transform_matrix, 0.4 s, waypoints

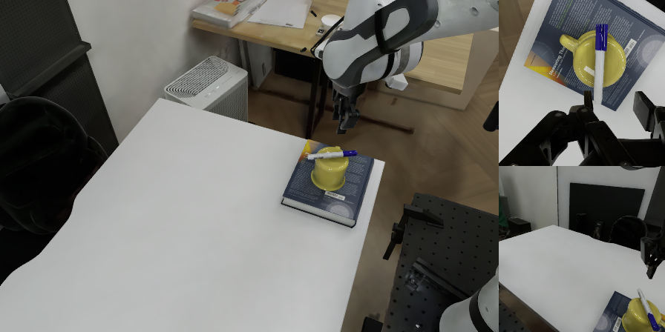R 388 -353 259, 3 1 -100, -49 87 -1, 46. Camera 297 411 962, 26 -60 -76, -92 -40 0
matrix: -0.872 -0.489 0.026 0.388 -0.489 0.872 0.006 -0.353 -0.025 -0.007 -1.000 0.259; gripper: 0.046

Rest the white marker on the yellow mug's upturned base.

matrix: -0.872 -0.489 -0.001 0.385 -0.489 0.872 -0.002 -0.356 0.002 -0.001 -1.000 0.258; gripper: 0.045
